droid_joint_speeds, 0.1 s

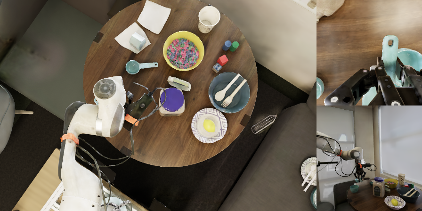R joints 11 -16 14 -127 -2 108 -63, 416 176 122, -2 -11 -99, -100 4 1, 23. Camera 346 -30 1481, 12 8 -99, 55 -83 0

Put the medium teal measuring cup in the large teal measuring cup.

[0.01, -0.13, 0.04, -0.15, -0.06, -0.02, 0.06, 1.00]
